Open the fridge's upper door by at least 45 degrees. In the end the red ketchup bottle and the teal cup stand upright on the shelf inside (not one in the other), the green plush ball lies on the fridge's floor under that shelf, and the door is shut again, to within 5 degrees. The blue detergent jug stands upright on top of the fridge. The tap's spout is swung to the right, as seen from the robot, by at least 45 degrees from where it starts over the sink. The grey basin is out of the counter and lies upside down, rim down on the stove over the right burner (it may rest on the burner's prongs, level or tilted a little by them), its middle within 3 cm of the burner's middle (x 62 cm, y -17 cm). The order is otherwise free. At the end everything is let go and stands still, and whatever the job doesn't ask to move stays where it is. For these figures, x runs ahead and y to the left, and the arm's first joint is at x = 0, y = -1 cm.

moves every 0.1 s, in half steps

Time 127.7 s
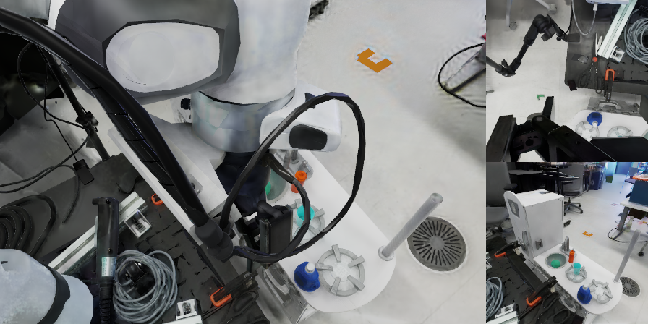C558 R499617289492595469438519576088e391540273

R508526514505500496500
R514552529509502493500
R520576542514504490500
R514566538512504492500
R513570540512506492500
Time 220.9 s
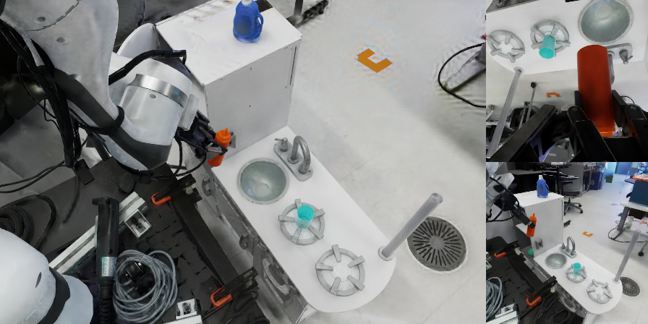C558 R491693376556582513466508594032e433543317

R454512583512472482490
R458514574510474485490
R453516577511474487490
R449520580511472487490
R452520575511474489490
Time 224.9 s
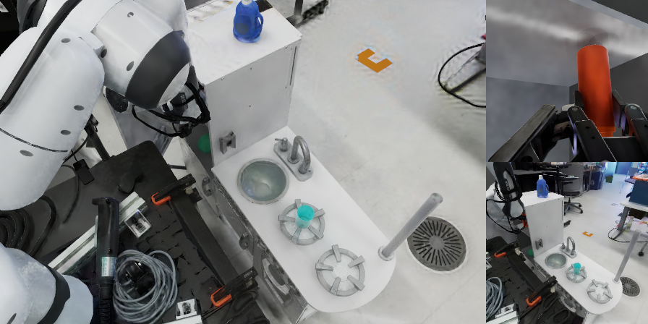C558 R470722456540557571412501548032e461590348

R486516495
R491512496
R495506497
hold
hold
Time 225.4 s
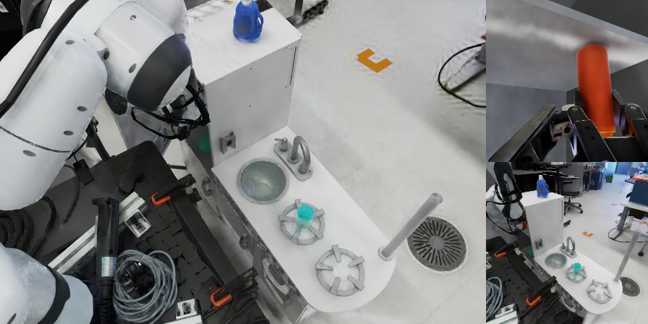C558 R469724456539558571412501548032e461591349

hold
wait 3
R499498498500500500524
R499498498500500500524
R499498498500500500524
R499498498500500500515
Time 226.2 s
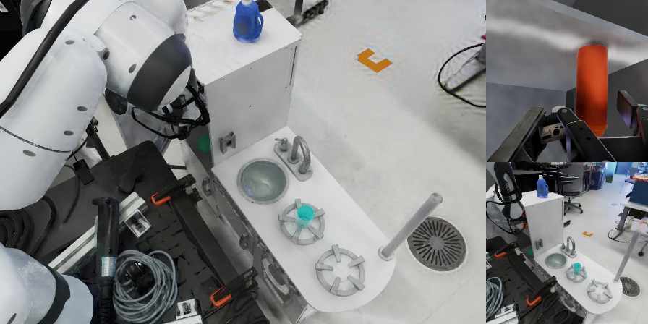C558 R469724456539558572412501548053e461591349

R499498498500500500506
hold
hold
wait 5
R494486485499496502500
R488472470499494502500
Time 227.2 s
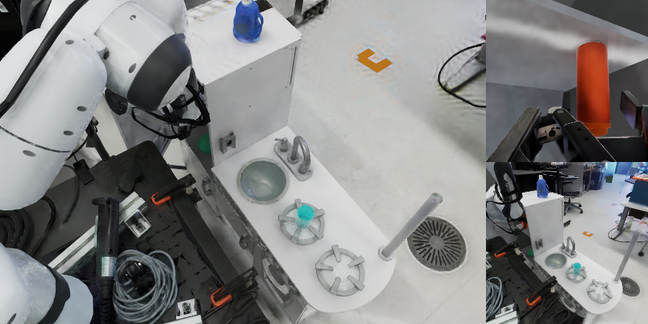C558 R469724455539558572412501547056e461590348

R485458446493494504500
R486446427488496503500
R486440411486500502500
R487438400484504500500e488404447
R488448410484506500500e489418451
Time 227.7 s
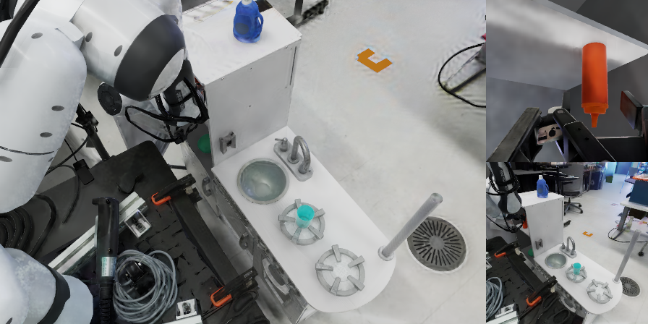C558 R466717444536563569410503544056e460579343

R487454406483506498500
R489460406483506498500
R488464410482506497500
R492470434487504497500
R493470444489504497500
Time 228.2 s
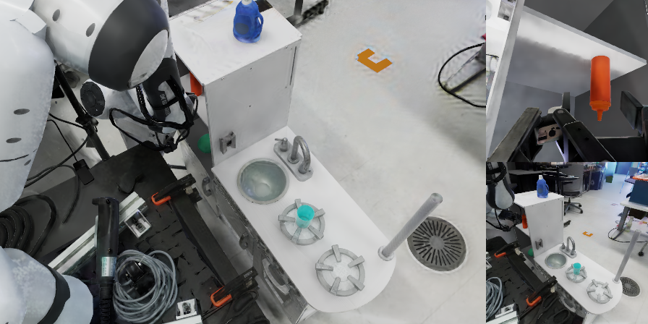C558 R464712430537568563411507545056e457569337

R497474451491504498500
R499476452491504498500
R500478456491504498500
R500480463493506498500
R500482469493504498500
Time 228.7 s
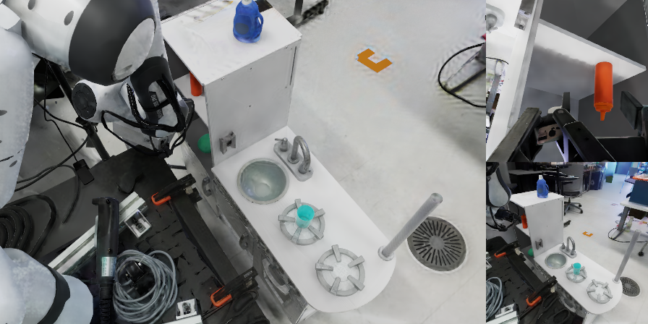C558 R463709424538570560411509545056e455564334

R501482473493504498500
R501482475493504498500
R501482475493504498500
R502484479495504497500
R504486484
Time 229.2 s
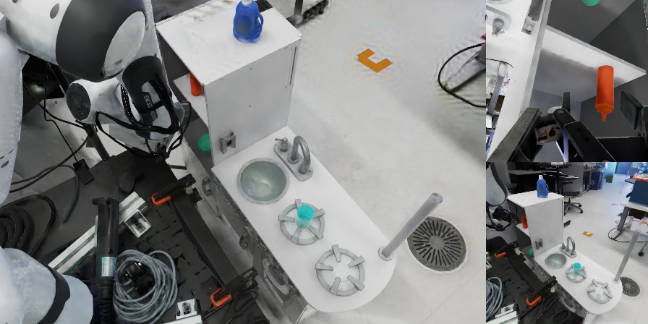C558 R462708420539571558412510546056e454562333

R505488488
R506490492
R507490494
R505490496
R505490496
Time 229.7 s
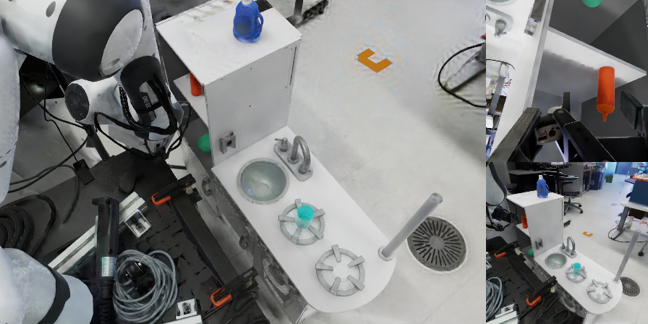C558 R462708419539572558412511546056e453561332

R503490497
R501492498
R500496500
hold
hold
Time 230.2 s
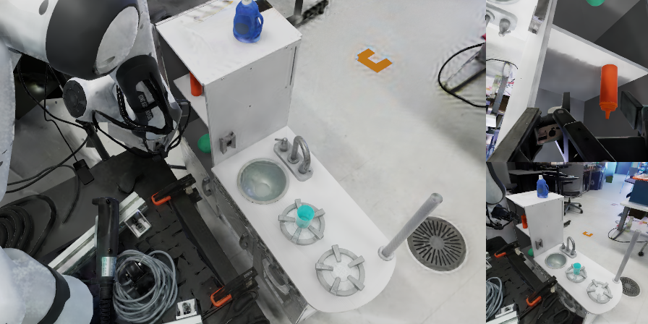C558 R463707419540572557413512547056e452560331

hold
hold
R521504478497510503524
R542506457493518506524
R557506443491524507521
R569504433491526507511
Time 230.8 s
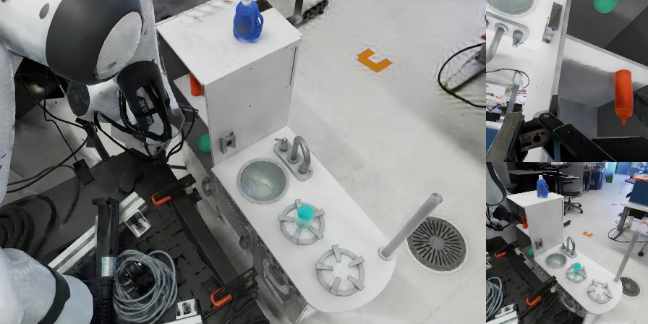C558 R468708413543574551417511554080e454559329

R575504432491528507500
R575502432491530507500
R578504435491530505500
R579504439493530504500
R578506443493530504500
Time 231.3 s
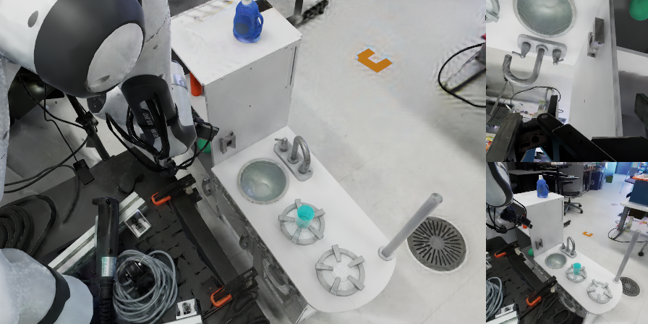C558 R482709401549578538429512569081e456558325

R581510447493530506500
R584512452493530506500
R588514459495530505500
R592518466495532504500
R593524470495532504500
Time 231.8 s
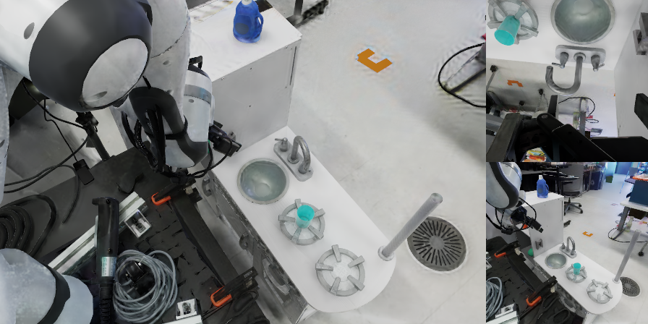C558 R498709391554581523445513582081e459558322

R591530475495532505500
R589542478497532505500
R591554477497532505500
R583558479497530503500
R583568479499532502500
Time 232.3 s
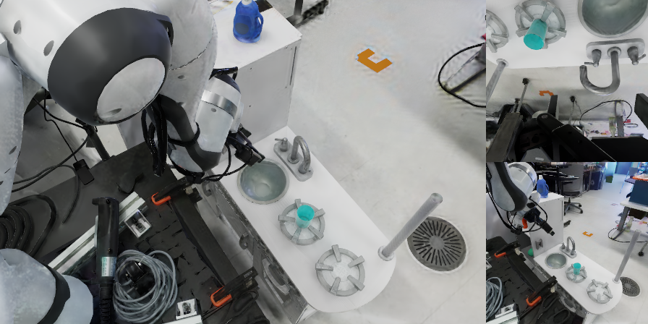C558 R513712385556582511464513592081e463562322

R585574479498534499500
R578572481497532497500
R574580476498534494500
R571588472500536492500
R562582475502534491500
